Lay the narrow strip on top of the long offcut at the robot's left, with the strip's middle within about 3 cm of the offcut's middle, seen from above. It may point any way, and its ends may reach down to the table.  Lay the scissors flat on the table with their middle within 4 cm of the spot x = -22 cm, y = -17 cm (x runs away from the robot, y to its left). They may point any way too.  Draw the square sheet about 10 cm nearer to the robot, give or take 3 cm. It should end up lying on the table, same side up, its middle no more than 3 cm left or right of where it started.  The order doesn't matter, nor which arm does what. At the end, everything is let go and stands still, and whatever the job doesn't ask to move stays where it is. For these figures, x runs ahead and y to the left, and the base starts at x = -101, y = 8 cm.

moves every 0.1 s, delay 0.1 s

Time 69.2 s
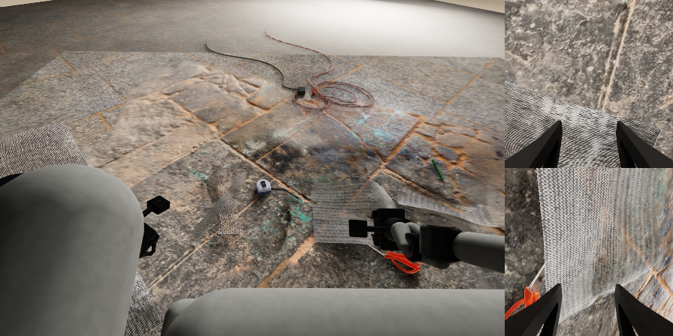C546 R592660345500582557502443582044e620558264 L434661327505600507585500447045e415562262

hold
hold
hold
hold
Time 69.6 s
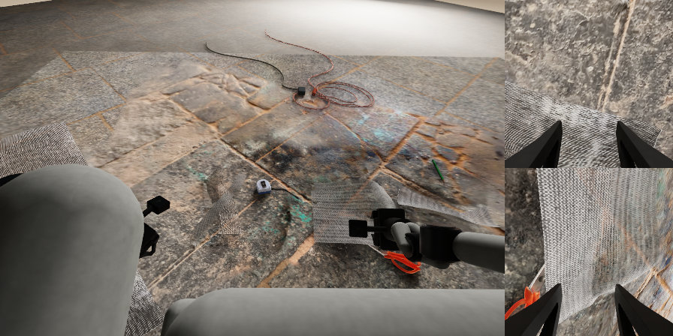C546 R592660345500582557502443582044e620558264 L434661327505600507585500447045e415562262

hold
hold
hold
hold
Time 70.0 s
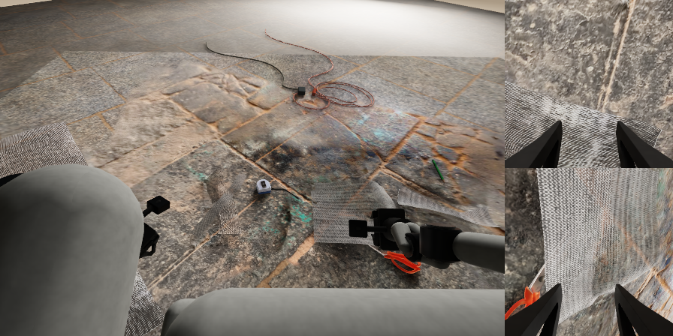C546 R592660345500582557502443582044e620558264 L434661327505600507585500447045e415562262

done
